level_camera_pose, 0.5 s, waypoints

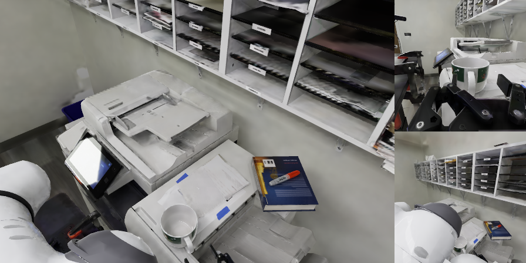R 3 789 376, -50 0 87, 87 0 50, 77. Camera 864, 0 65 76, 100 0 0
R501697344450500587587500550077

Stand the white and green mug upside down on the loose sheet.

R493704358451478584586500550077
